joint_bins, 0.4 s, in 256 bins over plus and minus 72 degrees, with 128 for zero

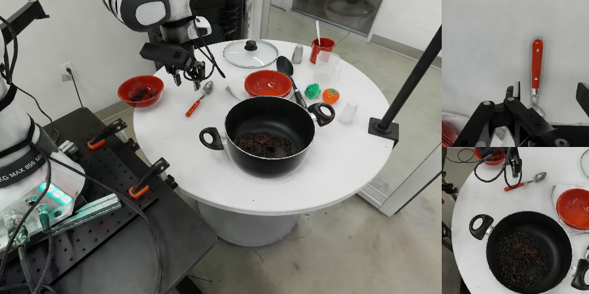R joints 29 25 -13 -142 29 168 -29, 459 91 107, 4 2 -100, -31 95 1, 65. Camera 63 -464 579, 45 47 -76, 69 -72 -4

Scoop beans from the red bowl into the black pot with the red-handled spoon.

126 128 129 128 126 128 130 190
